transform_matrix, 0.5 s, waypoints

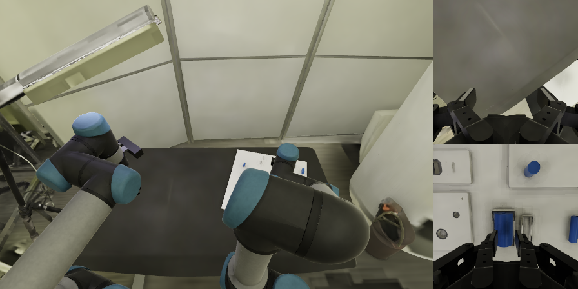R 415 -319 73, 0 0 -100, -31 -95 0, 26. L 331 247 320, 2 -2 -100, -66 -75 0, 85. Camera -113 -48 970, 69 -2 -72, -5 -100 -2
right matrix: 0.950 -0.312 0.000 0.415 -0.312 -0.950 0.003 -0.319 -0.001 -0.003 -1.000 0.073; gripper: 0.026
left matrix: 0.749 -0.663 0.024 0.331 -0.662 -0.749 -0.020 0.247 0.031 -0.001 -1.000 0.320; gripper: 0.085

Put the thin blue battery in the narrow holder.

right matrix: 0.962 -0.274 0.003 0.377 -0.274 -0.962 0.001 -0.427 0.003 -0.002 -1.000 0.050
